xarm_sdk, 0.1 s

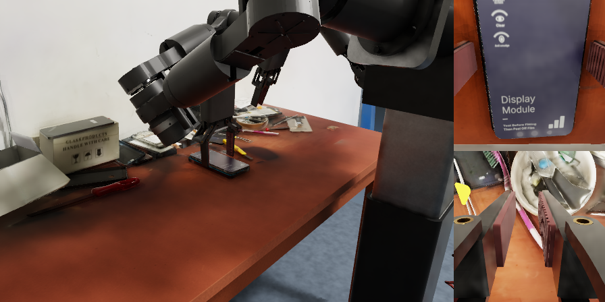R 475 -137 113, 35 0 -94, 0 -100 0, 19. L 404 127 16, 0 -1 -100, -5 -100 1, 84. Camera -282 869 478, 61 -69 -40, -75 -66 0
right.set_servo_cartesian([475.2, -137.0, 113.3, 179.9, -20.4, -0.2])
right.set_gripper_position(186)
left.set_servo_cartesian([403.7, 127.3, 15.8, 179.6, -0.2, -3.1])
left.set_gripper_position(837)

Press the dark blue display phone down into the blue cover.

right.set_servo_cartesian([475.2, -136.9, 113.1, 179.9, -20.4, -0.2])
right.set_gripper_position(204)
left.set_servo_cartesian([405.7, 127.4, 30.9, 179.3, -0.3, -2.8])
left.set_gripper_position(850)
